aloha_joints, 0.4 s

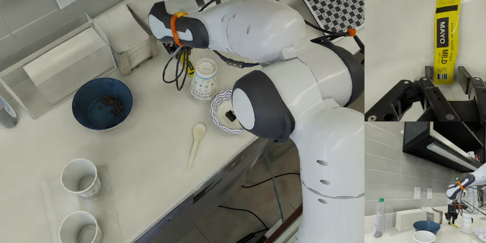R joints -21 43 5 -82 -4 126 2, 698 -210 11, 0 0 -100, 28 96 0, 42. Camera 165 233 882, 34 -29 -89, -64 -77 0
[-0.364, 0.745, 0.088, -1.431, -0.068, 2.197, 0.037, 0.48]

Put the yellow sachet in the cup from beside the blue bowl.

[-0.368, 0.742, 0.090, -1.442, -0.070, 2.199, 0.034, 0.00]
